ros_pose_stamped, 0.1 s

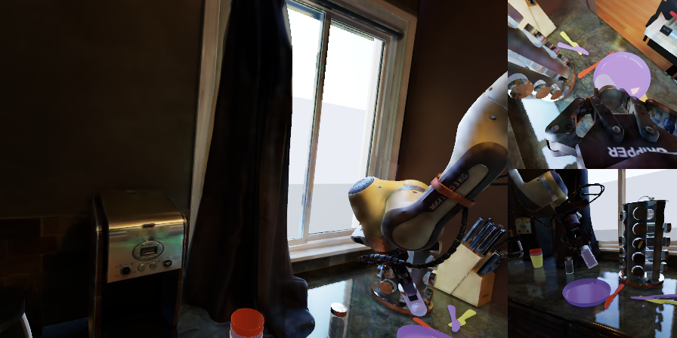R 408 -156 158, -15 -53 -83, -75 61 -26, 44. Camera 32 588 525, 86 -50 -10, -50 -86 8
pose: {position: {x: 0.4076, y: -0.1562, z: 0.1583}, orientation: {x: 0.381, y: -0.878, z: 0.225, w: 0.182}}
gripper: {position: 0.0438}

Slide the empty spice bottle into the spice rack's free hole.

pose: {position: {x: 0.4310, y: -0.1620, z: 0.1825}, orientation: {x: 0.415, y: -0.817, z: 0.317, w: 0.244}}
gripper: {position: 0.0032}
